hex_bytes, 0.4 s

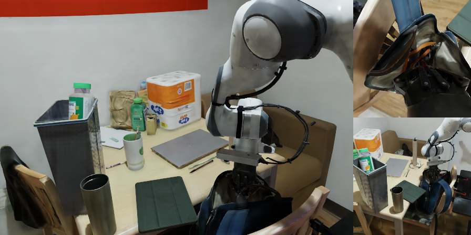R 197 576 650, -12 93 -35, -78 13 61, 9. Camera 612, -1 37 93, 100 4 0

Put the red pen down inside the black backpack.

8058007FF8037FA802FF3
